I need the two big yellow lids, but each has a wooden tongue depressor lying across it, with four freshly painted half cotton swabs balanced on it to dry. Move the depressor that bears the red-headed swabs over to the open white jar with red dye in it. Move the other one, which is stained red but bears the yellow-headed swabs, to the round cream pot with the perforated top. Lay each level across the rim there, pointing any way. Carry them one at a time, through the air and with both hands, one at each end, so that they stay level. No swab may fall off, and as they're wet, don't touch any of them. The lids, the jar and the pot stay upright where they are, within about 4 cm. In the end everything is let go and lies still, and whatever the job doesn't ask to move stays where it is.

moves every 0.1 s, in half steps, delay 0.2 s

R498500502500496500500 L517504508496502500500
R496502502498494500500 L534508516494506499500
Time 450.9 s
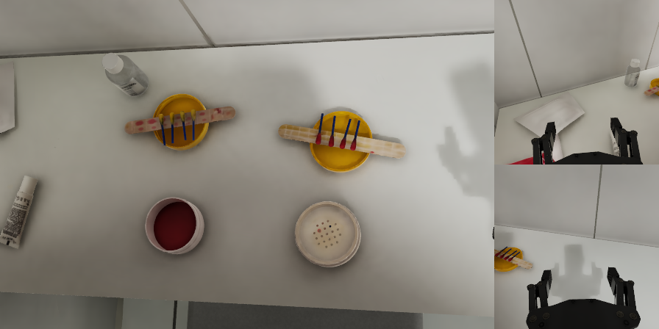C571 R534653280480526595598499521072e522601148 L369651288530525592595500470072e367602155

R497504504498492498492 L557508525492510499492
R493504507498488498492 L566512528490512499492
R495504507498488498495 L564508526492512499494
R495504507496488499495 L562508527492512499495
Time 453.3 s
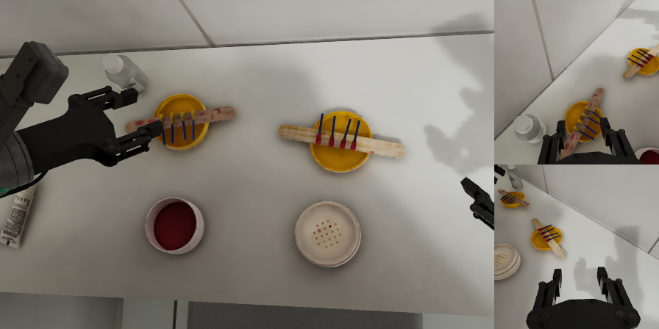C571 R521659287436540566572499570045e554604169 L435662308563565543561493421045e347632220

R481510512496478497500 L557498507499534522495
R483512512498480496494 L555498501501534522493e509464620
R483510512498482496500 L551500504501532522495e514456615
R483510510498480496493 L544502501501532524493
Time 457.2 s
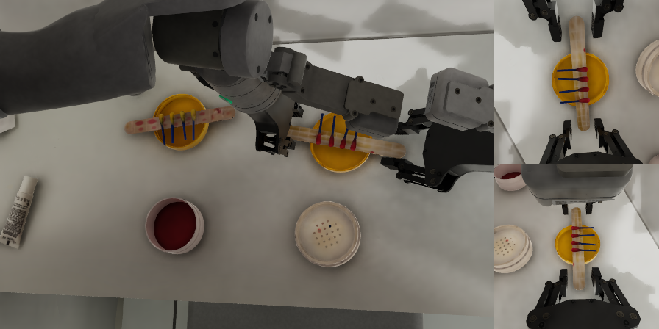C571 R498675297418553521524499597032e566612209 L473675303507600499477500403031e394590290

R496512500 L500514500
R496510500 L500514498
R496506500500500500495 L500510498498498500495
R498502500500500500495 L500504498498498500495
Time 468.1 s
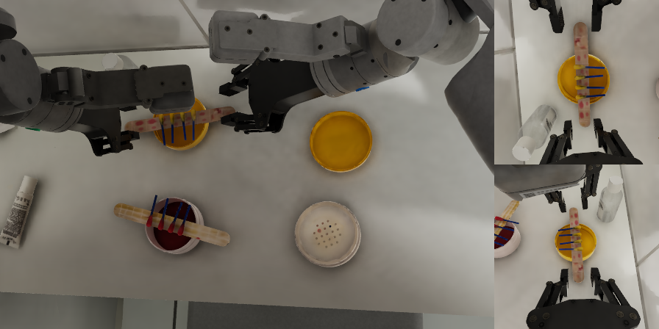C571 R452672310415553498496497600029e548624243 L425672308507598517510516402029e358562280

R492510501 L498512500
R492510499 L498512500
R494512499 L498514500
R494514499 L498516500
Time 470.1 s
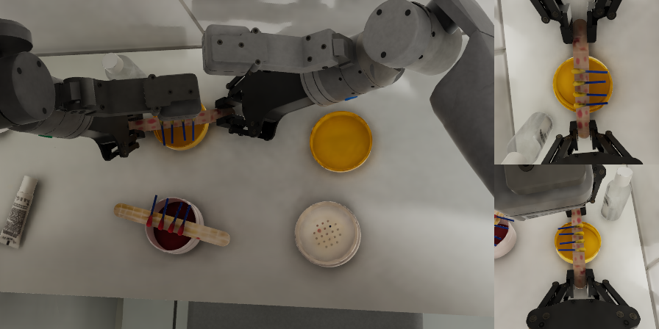C571 R450676310416553497495497600015e547625244 L425677309507598517511516402015e359565281

R500486500 L500484500
R502468500 L504468498
R508456499 L508456499
R528452484 L528452484
R544452468 L545452470
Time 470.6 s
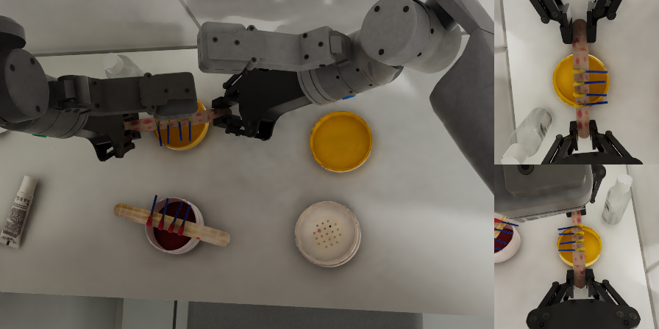C571 R450672309416554497495498600015e549623243 L425672308507598517511516402015e359563281

R557472457 L557470459
R559488455 L559486456e555478521
R559498453 L559496455e567474522
R559498455 L557494457
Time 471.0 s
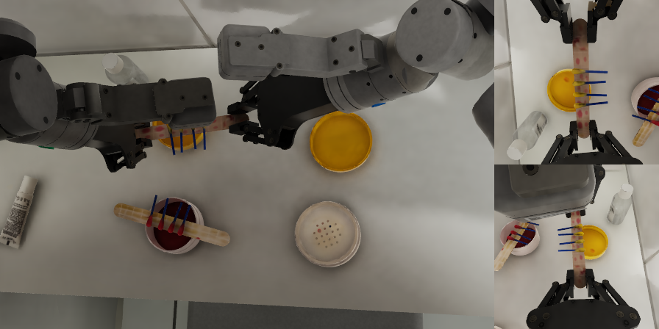C571 R459666302416553497495497600015e557618236 L434666300507598517512516402015e363561282

R559500453 L559496456
R561502452 L561498454
R541504469e529462472 L541500471e553482508
R541502469 L541500471e557480505
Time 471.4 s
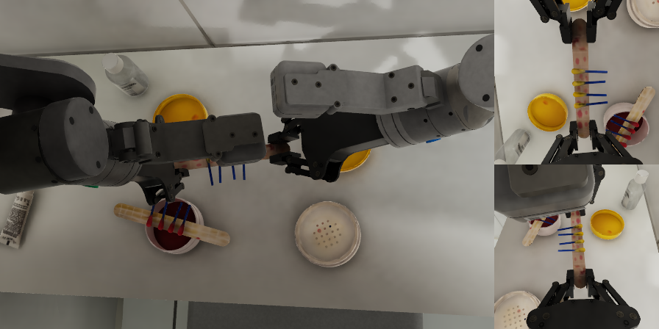C571 R471665293415553497495497600015e565611227 L446666291507598517511516402015e375558286

R549500460 L548498464
R561500452 L561498456
R541500469 L541498473
R535504472 L535502476
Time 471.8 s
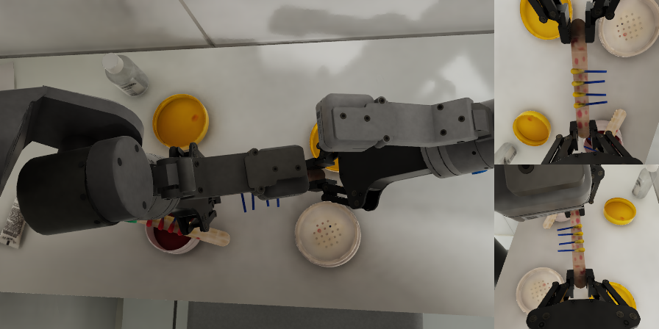C571 R480665285415553497495497600015e571603221 L455666283507598517511516402015e387556287

R537504471 L537504473
R541506469 L541504473e535530508
R533504476 L534504478e523536507
R522504481 L524504483
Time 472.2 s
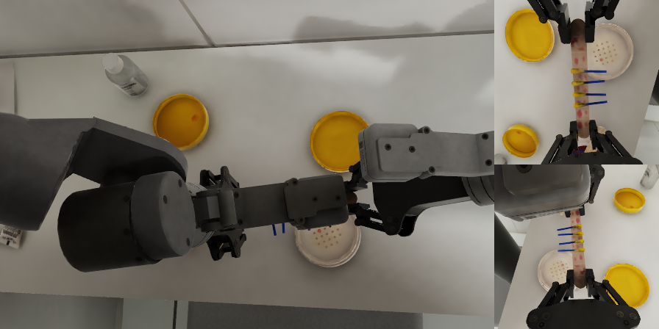C571 R487666280415553498495497600015e574596216 L461666278507598517510517402015e395558288

R516508486 L519506488
R515510488 L515508492
R515510490 L515508492e505532505
R511508491 L513508494e501538506
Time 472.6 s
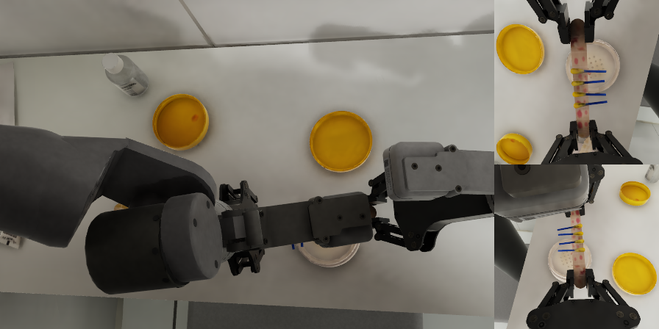C571 R490667277415553497495497600015e575592215 L465668275507598517510516402015e398563289

R511508491 L513508492
R511508493 L511506495
R511508493 L511506495
R509506493 L509504495e502526504
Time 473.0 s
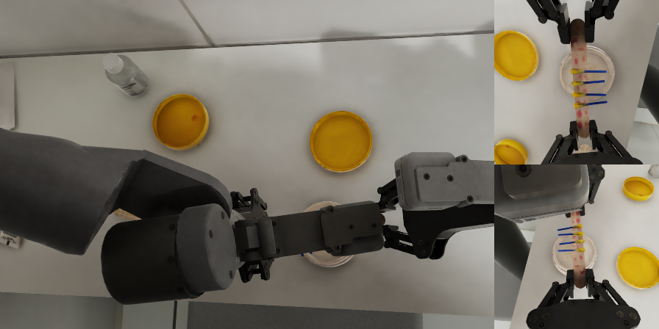C571 R492668275415553497495497600015e575591214 L467669273507598517510516402015e399567290

R505504495 L508502499e498524502
R504502498 L506500499
L504498501
L502498502
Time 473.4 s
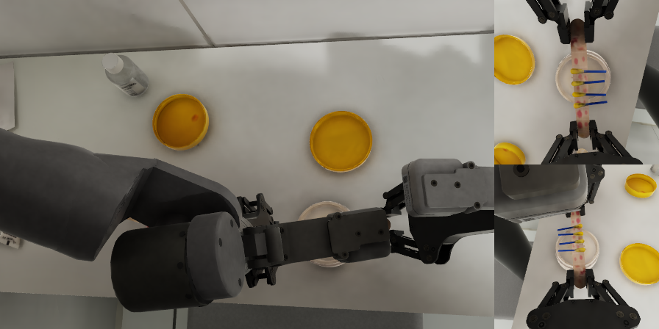C571 R493669274416553497495497600015e575590214 L468670272507598517510516402015e400570290

L502498502
L502498502
hold
R500508500 L502506502
R500512500 L502512502
R500514500 L500514502
R498514500 L498514500e494528503
R498514500 L498514500e494532503
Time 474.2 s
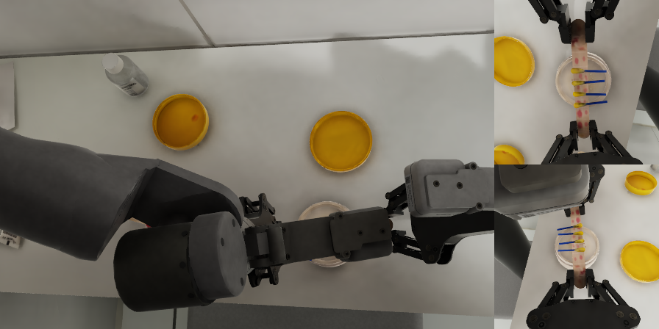C571 R493671275416554498495497600015e575591214 L468671273508598517510516402015e400572290

R498508498 L500510498
R500506500 L500508500
R498506500 L498508502
R498504500 L498506500
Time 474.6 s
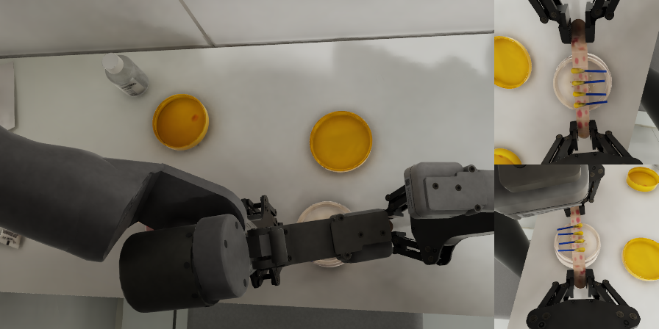C571 R493673275416554497495497600015e575593214 L468673272508598517511516402015e399575290

hold
hold
hold
R498500500500500500516 L498502500500500500515
R498500500500500500516 L498502500500500500515
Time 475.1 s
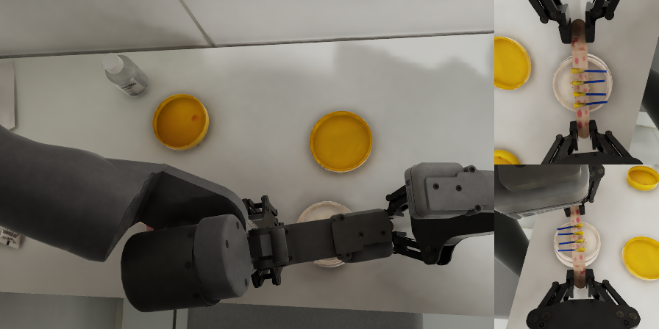C571 R493673275416554497495497600015e575593214 L468674273508598517511516402015e399576290

R498500500500500500511 L498500500500500502511
hold
hold
hold
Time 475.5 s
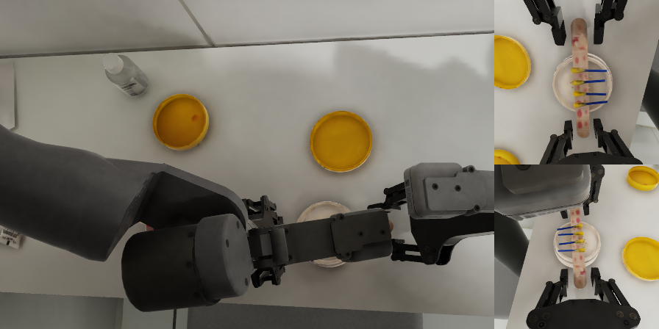C571 R493673275416554497495497600030e575593214 L468674272507598517511516402029e399576290

hold
R500486500 L500488500
R500474500 L500476500
R512454503 L497454504
R523442503 L489440511
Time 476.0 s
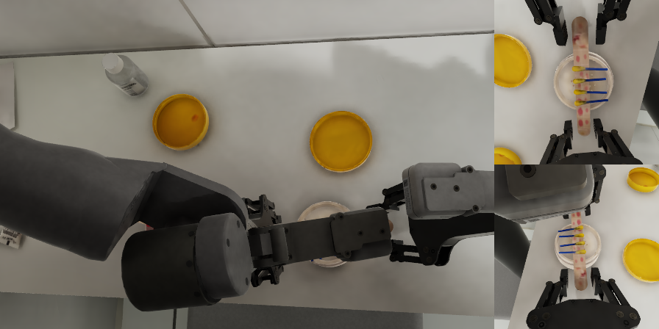C571 R493671274415553497495497600030e575591214 L468672273506598517511516402029e398573290

R543440505 L479436523
R557442505 L471440528
R541468505 L482464518
R519492506 L495486507
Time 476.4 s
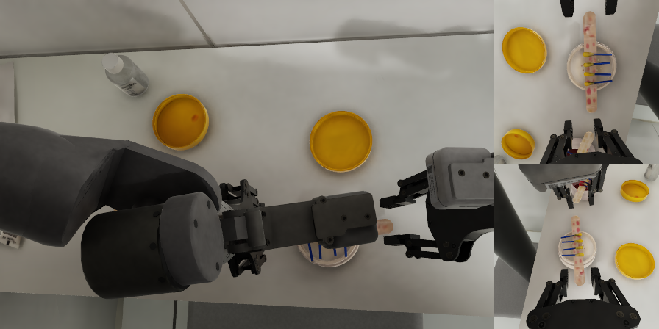C571 R499659274415553497495498600030e577582213 L463661276506598517510517402029e394567290

R502498502 L500498496e500490498
Le500490498
hold
hold
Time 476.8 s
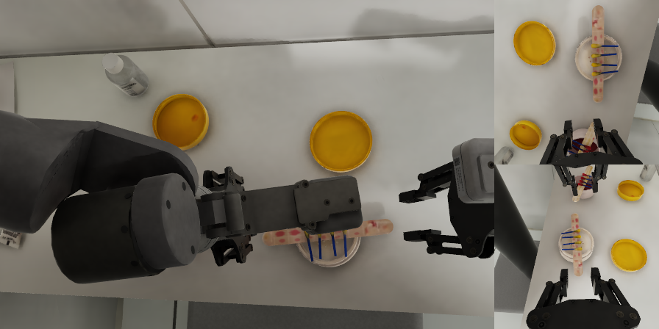C571 R502659275416553497495497600030e577579212 L463659277507598517511517402029e391564290

hold
hold
hold
hold
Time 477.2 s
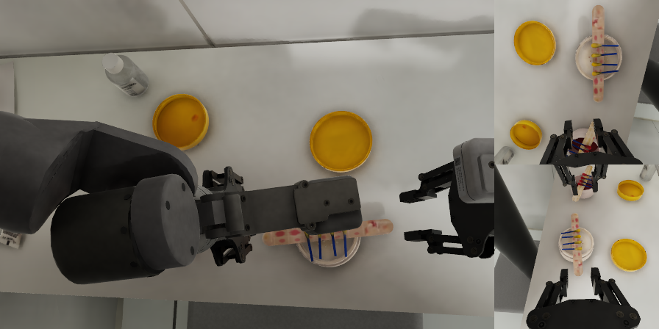C571 R502658275416554497495497600030e577578212 L463659277507598517511517402029e391564290

hold
hold
hold
hold
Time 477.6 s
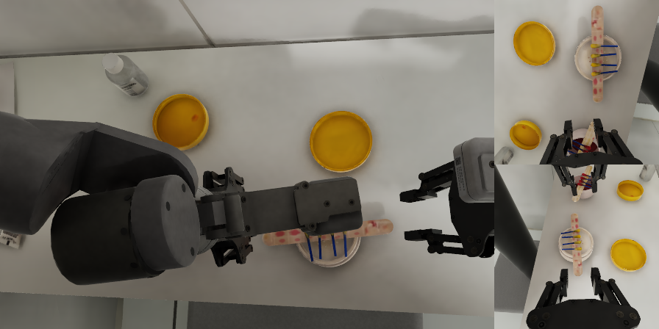C571 R502658275416554497495497600030e577578212 L463659277507598517511517402029e391564290

hold
hold
hold
hold
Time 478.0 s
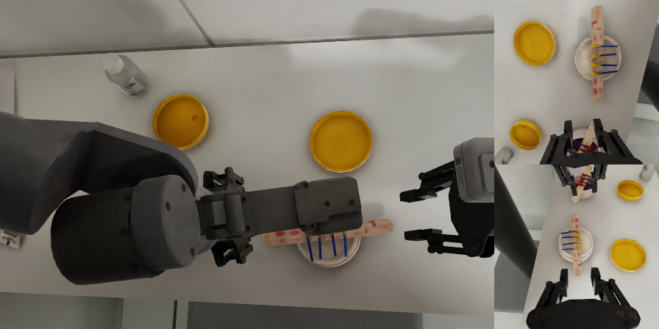C571 R502658275416554497495497600030e577578212 L463659277507598517511517402029e391563290

done
